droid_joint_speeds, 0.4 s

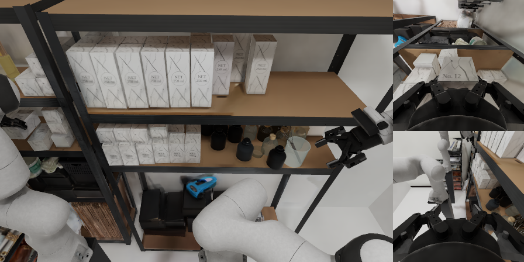R joints 41 -79 -70 -104 -21 56 -142, 180 -621 321, -1 77 -64, 100 0 -1, 85. L joints -12 6 53 -129 -49 150 -147, 479 679 174, 51 4 -86, -3 100 3, 75. Camera -326 -200 869, 75 1 -66, 1 -100 0

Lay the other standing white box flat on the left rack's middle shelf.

[0.00, 0.00, 0.00, 0.00, 0.00, 0.00, 0.00, 0.00, 0.01, 0.30, -0.17, 0.11, -0.43, 0.08, 0.06, 0.35]
